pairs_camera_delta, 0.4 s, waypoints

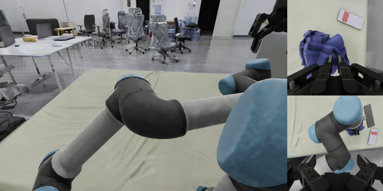R 379 -131 427, 0 85 52, 97 12 -20, 85. L 522 144 631, 31 91 28, -3 30 -95, 10. Camera 692, 0 -86 -52

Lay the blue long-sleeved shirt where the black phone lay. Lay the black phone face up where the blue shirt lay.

R: position x=+0 y=+0 z=+0 rotation rx=+0.0 ry=+0.1 rz=+0.0 grip=+1 | L: position x=-10 y=+25 z=+24 rotation rx=+0.1 ry=-0.1 rz=-0.2 grip=-10
